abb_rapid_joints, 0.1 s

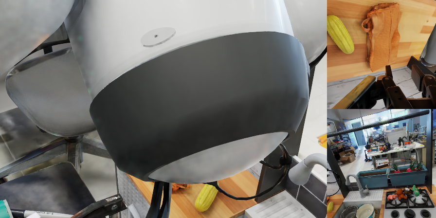R joints -31 62 42 -118 -37 179 13, 574 264 150, 18 56 -81, -28 82 50, 36. Camera 186 -313 706, 39 72 -58, 88 -48 0
MoveAbsJ [-31.0,61.8,41.7,-118.3,-37.2,178.8,13.4], vmax, fine, tool0;
g_MoveTo 35.7;

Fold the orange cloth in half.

MoveAbsJ [-30.7,60.3,41.0,-119.9,-37.0,179.3,14.5], vmax, fine, tool0;
g_MoveTo 35.5;
